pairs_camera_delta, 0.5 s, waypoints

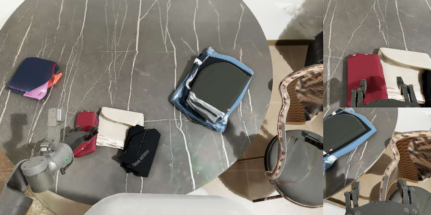R 478 69 719, -25 -47 84, 95 -27 13, 72. L -266 75 833, 22 -40 89, 97 -4 -25, 62. Camera 880, 0 -38 -93

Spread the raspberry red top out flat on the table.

L: position x=+4 y=+7 z=+18 rotation rx=-0.1 ry=+0.0 rz=+0.0 grip=-22
